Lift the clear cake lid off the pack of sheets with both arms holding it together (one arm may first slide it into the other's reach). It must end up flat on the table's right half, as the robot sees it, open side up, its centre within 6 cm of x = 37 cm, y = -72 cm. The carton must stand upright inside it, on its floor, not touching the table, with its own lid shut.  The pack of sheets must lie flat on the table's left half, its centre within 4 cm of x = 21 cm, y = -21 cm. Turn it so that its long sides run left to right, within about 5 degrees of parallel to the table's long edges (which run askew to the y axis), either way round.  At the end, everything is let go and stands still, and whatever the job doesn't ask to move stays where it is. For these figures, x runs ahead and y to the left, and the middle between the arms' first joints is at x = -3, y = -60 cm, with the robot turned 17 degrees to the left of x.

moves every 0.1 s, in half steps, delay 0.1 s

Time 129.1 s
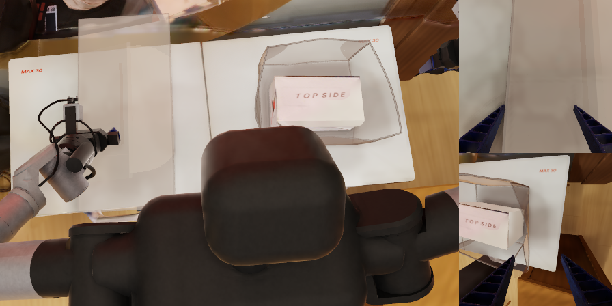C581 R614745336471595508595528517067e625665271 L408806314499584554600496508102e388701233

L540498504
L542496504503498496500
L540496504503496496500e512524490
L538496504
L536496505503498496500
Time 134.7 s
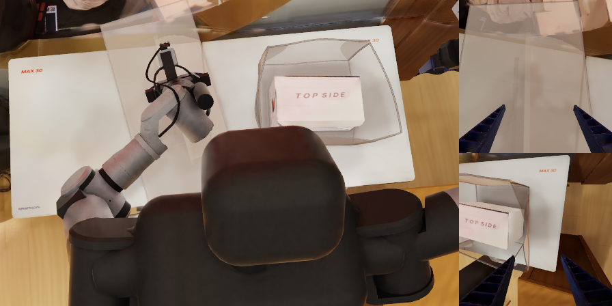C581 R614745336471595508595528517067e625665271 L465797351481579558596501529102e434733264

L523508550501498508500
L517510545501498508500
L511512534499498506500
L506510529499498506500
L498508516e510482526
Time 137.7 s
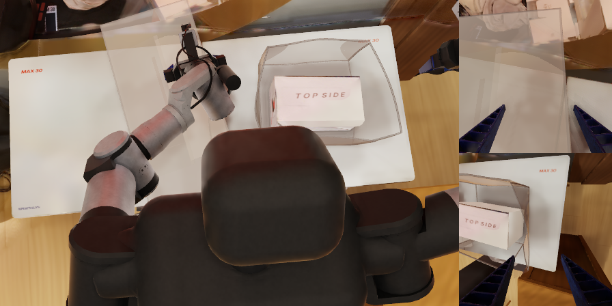C581 R614745336471595508595528517067e625665271 L471806364476577559595507530102e448726279

L506508499
L506508499e502490510
L508508499e502490512
L500500500500500500500
L500500500500500500500
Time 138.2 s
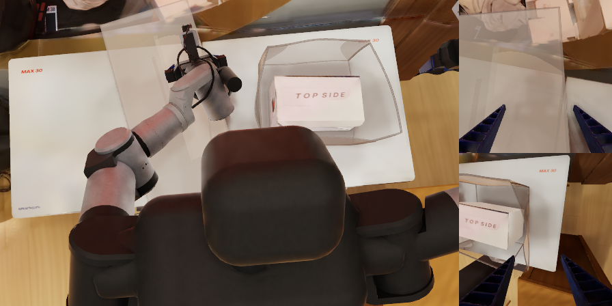C581 R614745336471595508595528517067e625665271 L472807364477577559595506530101e448725280

hold
hold
L503504496
L505506495
L505506495
L505506495
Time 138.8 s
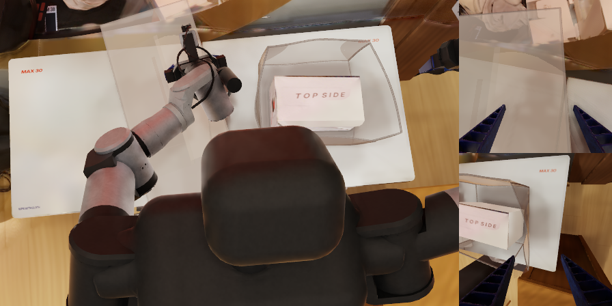C581 R614745336471595508595528517067e625665271 L472807364476577560595506530101e447725279

L503506494
L503506494
L503506494
L503506494
L503506494
L503506494
L498506490
L490504484
L484504483496498499500
L482504483
L474504486498496500500
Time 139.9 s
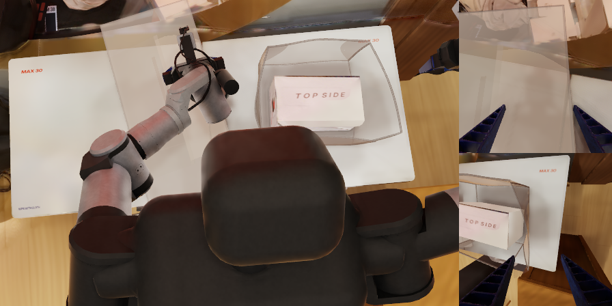C581 R614745336471595508595528517067e625665271 L470807362477577559595505530101e444726279

L465504489498492500500
L455504489498490502500e477494503
L453504489498490502500e477494503
L455504489497490504500
L457504487498488502500
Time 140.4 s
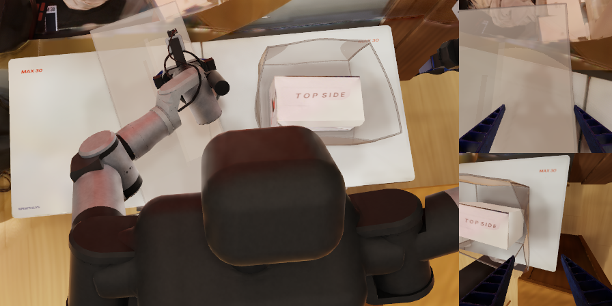C581 R614745336471595508595528517067e625665271 L463807361474578557593505536102e439725278

L456504485500488502500
L454504485500490502500
L456504483498490502500
L456504483498488502500
L458504484498488502500
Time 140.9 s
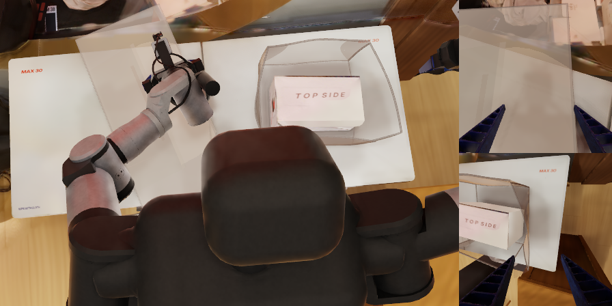C581 R614745336471595508595528517067e625665271 L454807358469578555590504544102e435726276

L458504482498490502500
L456504481498490502500
L459504480498490502500
L459504478498488502500
L459504476498488502500
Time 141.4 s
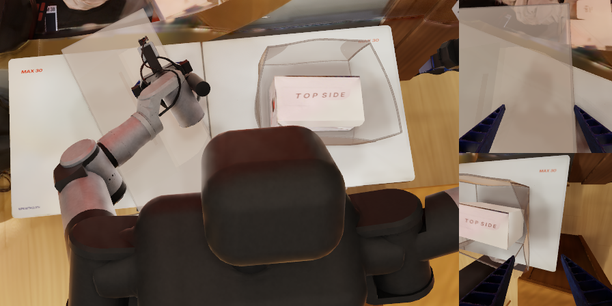C581 R614745336471595508595528517067e625665271 L446807355465578552586504551102e431726273

L461504476498490502500
L461504478498490502500
L461504476498488502500
L459504476498488502500
L460504474498490502500
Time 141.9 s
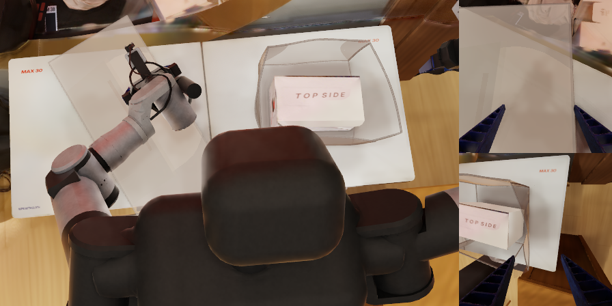C581 R614745336471595508595528517067e625665271 L438807351461578549581504558102e427726271

L460504474498490502500
L462504472498490502500
L464504472498488502500
L464504472498488502500
L464504470498490502500
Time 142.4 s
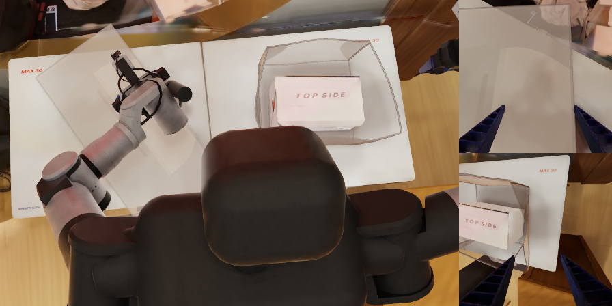C581 R614745336471595508595528517067e625665271 L431807346457578545576504565102e422726267

L462504470498490502500
L464504470498490502500
L464504470498490502500
L466504469498490502500e489508476
L466504469498490502500e491508476
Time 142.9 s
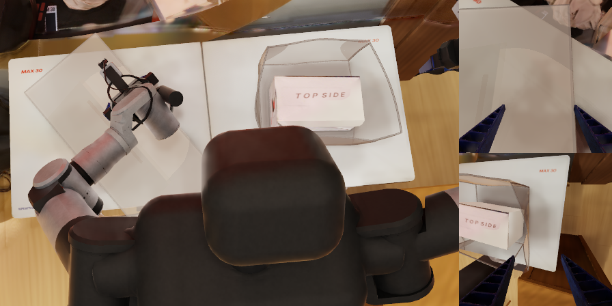C581 R614745336471595508595528517067e625665271 L423807340453578542571505570103e419726264

L469506467498488502500
L469504467498488502500
L467504467496490501500
L467504465496490501500
L469504465498490502500
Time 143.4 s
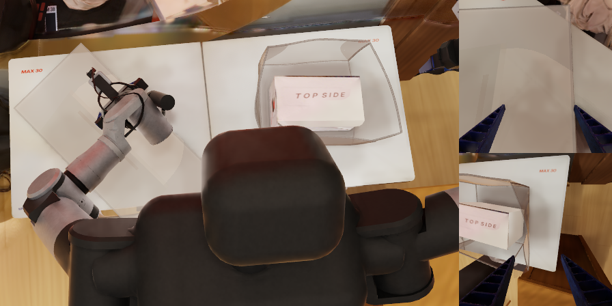C581 R614745336471595508595528517067e625665271 L417807334450578538565505576103e416727259

L471506463498490502500
L471506461498490502500
L474504460498490502500
L476504458496490501500
L478506460496490499500
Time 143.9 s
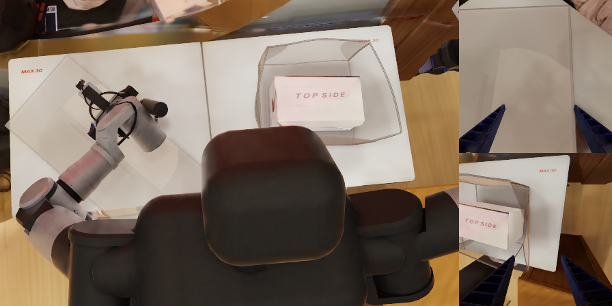C581 R614745336471595508595528517067e625665271 L411807327447577534559505581103e413727254

L477506462498490500500
L477504462498490502500
L479504464496492501500
L480504469496492499500
L482504471496492499500
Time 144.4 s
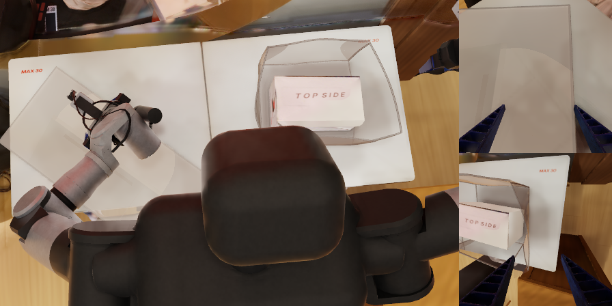C581 R614745336471595508595528517067e625665271 L407807321445578530553504585103e411727251

L484504471498494502500
L484506471498494502500
L484506471496494501500
L484504471496494501500
L484504469496492501500e499504480
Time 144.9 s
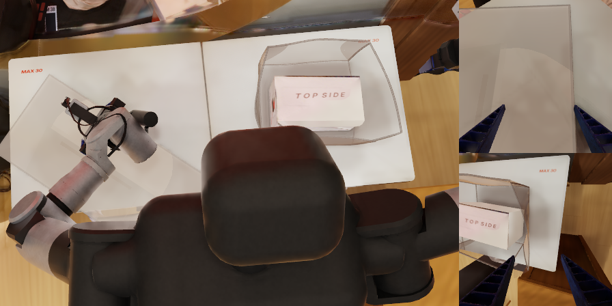C581 R614745336471595508595528517067e625665271 L404807317444578528549504587103e409726248

L484506469496492499500e499504480
L488506472498494500500
L490506474
L491506476496496499500
L491504478496496499500
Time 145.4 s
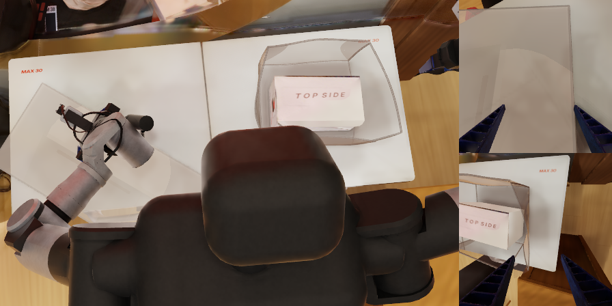C581 R614745336471595508595528517067e625665271 L402807313443578526546504589103e408726245

L489504476496496501500
L489506476496494501500
L493506479
L494504483
L496506485
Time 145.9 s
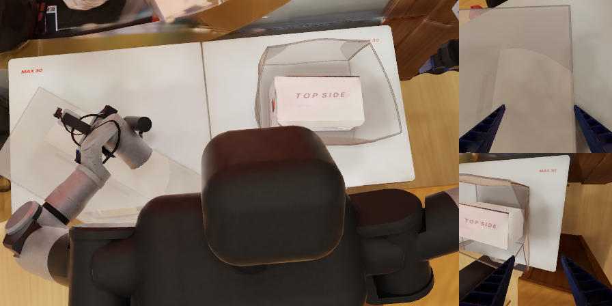C581 R614745336471595508595528517067e625665271 L400807311442578524544505590102e408726244

L496506487
L496506487
L496506487
L496506487
L496506487
L496506487
L493506481
L489506476498496500500
L489506476498494500500
L491506476496494501500
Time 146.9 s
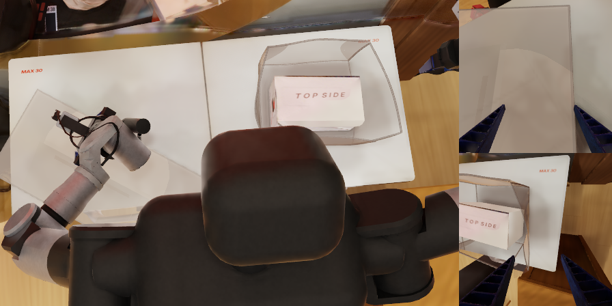C581 R614745336471595508595528517067e625665271 L399807310442578524542504591102e407726243

L489506476496494501500
L489508476496494499500
L491508478
L493508481
L494508483
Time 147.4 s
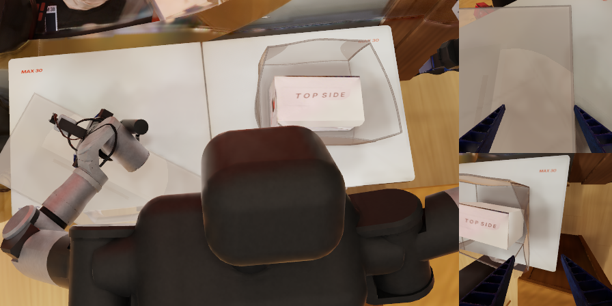C581 R614745336471595508595528517067e625665271 L398807308441578522540504592102e407726242

L494508483
L494508483
L494508483
L494508483
L494508483
L494506483
L506474489494498499500
L517444496495500495500
L535454485496502485500
L543480460495502479500
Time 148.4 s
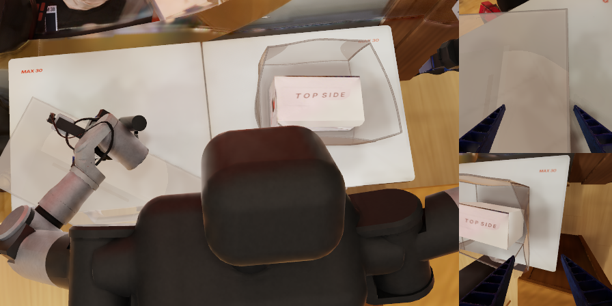C581 R614745336471595508595528517067e625665271 L401800306445581519540505592102e404724240

L541496442491502478500
L539496443493502479500
L541498442493502477500
L541500444493502477500
L541498445493502477500
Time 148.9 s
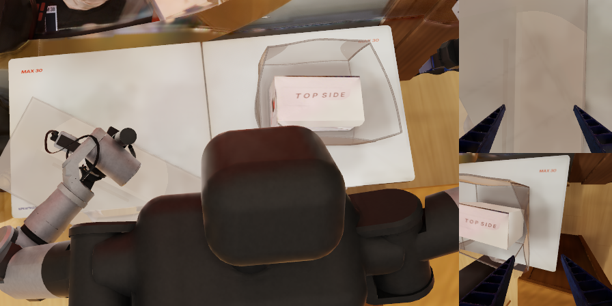C581 R614745336471595508595528517067e625665271 L412800290463592513542504591102e400719230

L541498442493502477500
L541498444493502477500
L541498444491502476500
L539498443493502479500
L539498443493502479500
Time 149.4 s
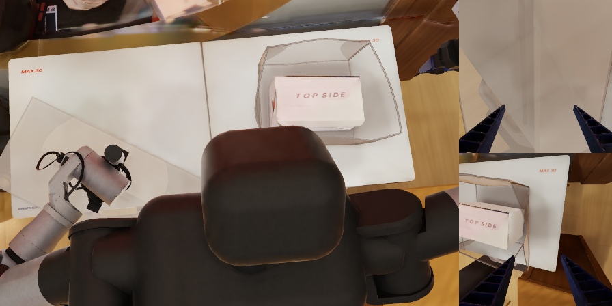C581 R614745336471595508595528517067e625665271 L423800275484598506543501590102e397713220

L541498442491502476500
L541498444493502477500
L539498441493502479500
L539498441491500478500
L539498441491500476500
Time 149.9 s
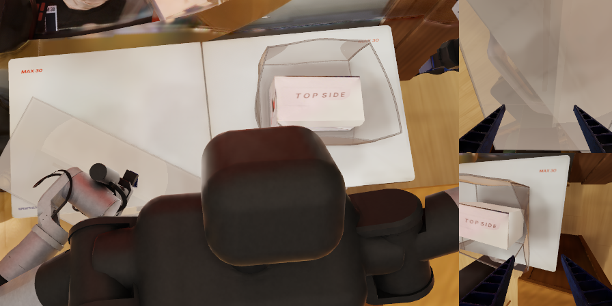C581 R614745336471595508595528517067e625665271 L433800259505600499544499590102e395706210

L539498443493502477500e504476460
L539500441493502479500e508478461
L543500442493500477500
L541498442491500476500
L533502444491500480500
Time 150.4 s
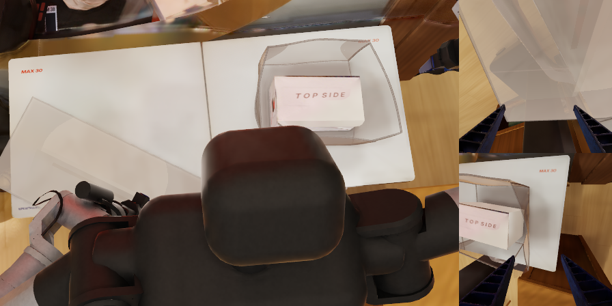C581 R614745336471595508595528517067e625665271 L445799244526596492545496589102e396700202

L530506450493500483500
L527506456494500485500
L520504465496500487500
L511502479497500491500
L503512490
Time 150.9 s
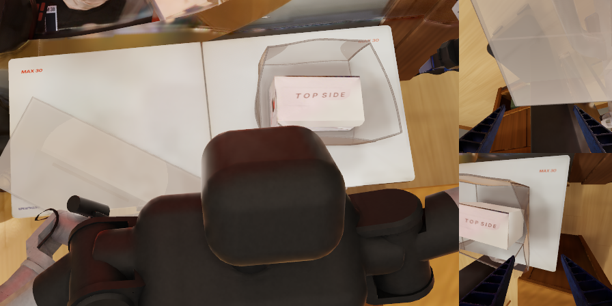C581 R614745336471595508595528517067e625665271 L451800234538592487544494589102e396697199

L503520494
L505520497
L504514499
L504512501
L504512501500500498500
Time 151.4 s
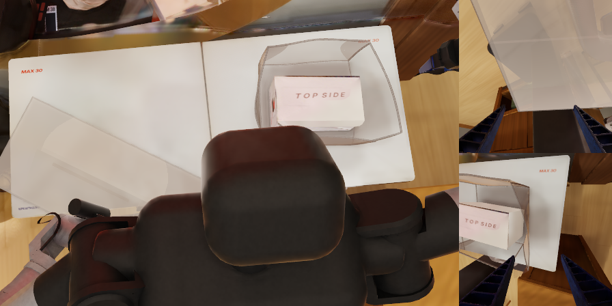C581 R614745336471595508595528517067e625665271 L451804233538592487544494589102e397699199

L504514501
L504512501
L506508501
L504504503
L504500503
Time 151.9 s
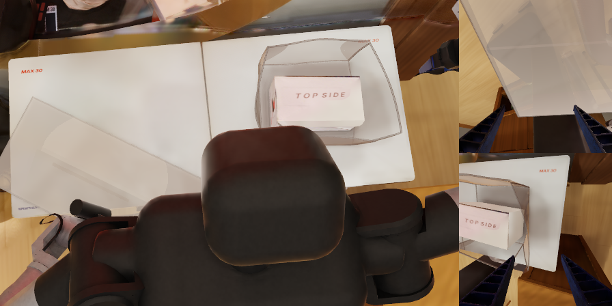C581 R614745336471595508595528517067e625665271 L451807232539591487544494589102e398701199

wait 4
L507500507
L512500514
L514500514498498498500
L514498514
L514500514500496500500
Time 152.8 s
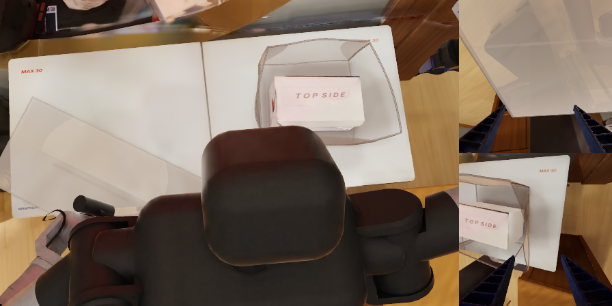C581 R614745336471595508595528517067e625665271 L453807235539591486544495590102e399704200

L515500519502494500500
L515498520
L515496520500496498500
L513498520500494498500
L513498520
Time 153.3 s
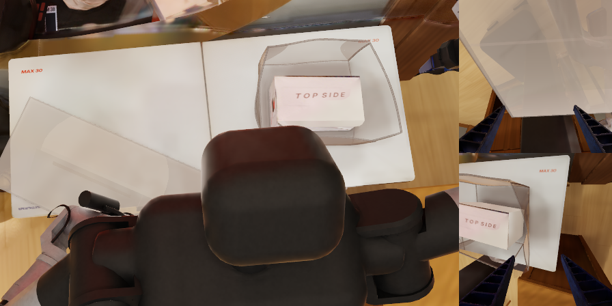C581 R614745336471595508595528517067e625665271 L456807239540591488540494592102e400707201

L513498520502496500500
L513500520502494500500
L513498522
L511498522500496500500
L511498522
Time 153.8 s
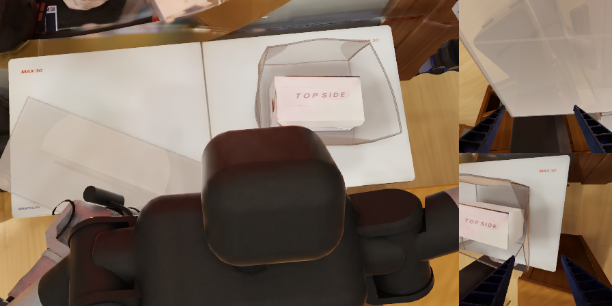C581 R614745336471595508595528517067e625665271 L459807243540591490536495593102e402710202

L511498522502496500500
L511498522502494498500
L513498522
L511500524502494500500
L509500522
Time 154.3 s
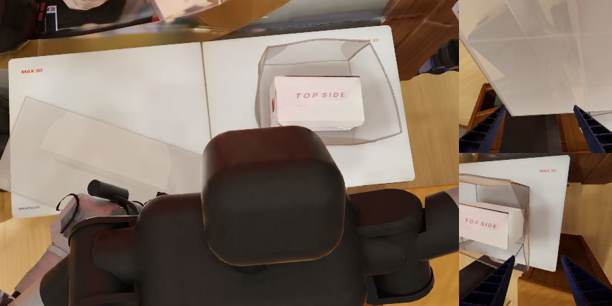C581 R614745336471595508595528517067e625665271 L461807248541591492532494594102e403713204

L509500520500496500500
L511500522500494500500
L511500524500494500500
L512500528502494500500
L515500535502492500500
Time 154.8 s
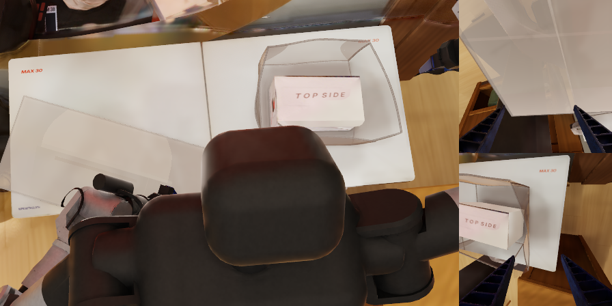C581 R614745336471595508595528517067e625665271 L464807253541591494528494596102e405717206

L517500537500492500500
L516498541500492498500
L516500543502490500500e522528513
L516500543502490500500e524528514
L516498543500490500500
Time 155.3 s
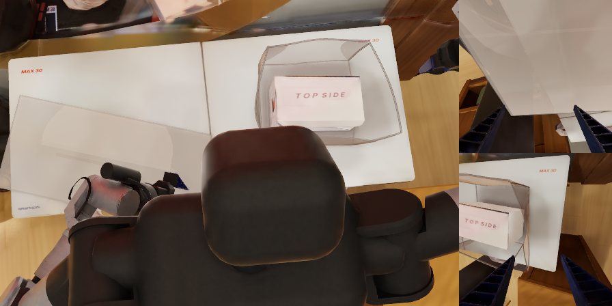C581 R614745336471595508595528517067e625665271 L469807262542591497520494598102e409722210

L510500540500492500500
L509500536502494500500
L506500529502494500500
L503500519
L502500514500496500500
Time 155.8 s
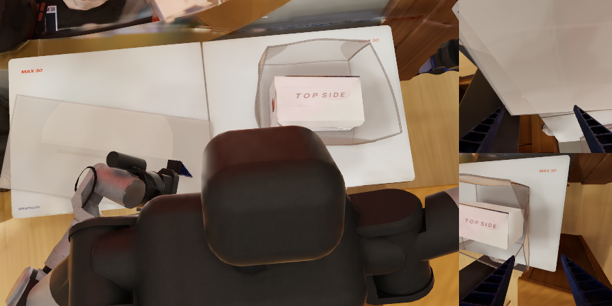C581 R614745336471595508595528517067e625665271 L471807269542591499516494599102e412726214

L502500516
L503500519502496500500
L502500516
L502500516500496500500
L501500518
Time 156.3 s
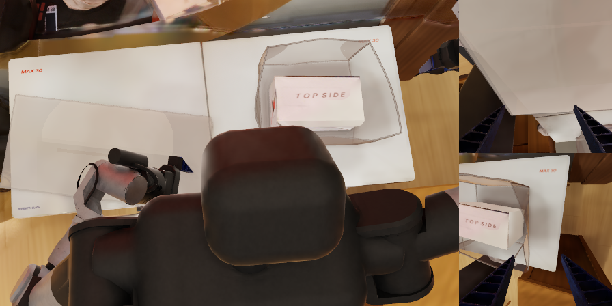C581 R614745336471595508595528517067e625665271 L472807272542591500513494599102e413728215

L502500514
L499500508
L497500504
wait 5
L500498510502496500500
L504496515500494500500
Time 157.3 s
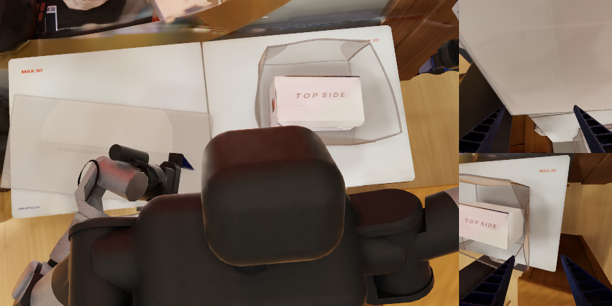C581 R614745336471595508595528517067e625665271 L472807274542591501511494599102e413729217

L505496519500494500500
L507498519
L507500517500496500500
L507500517
L507500517500496500500
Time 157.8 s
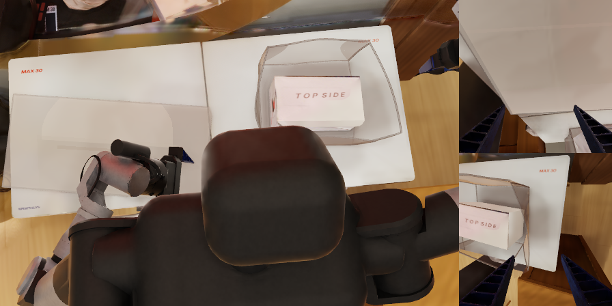C581 R614745336471595508595528517067e625665271 L474806279542591503507494600102e415730219

L507500517
L506500517500498500500
L506500517500496500500
L506500517
L506500517500496500500
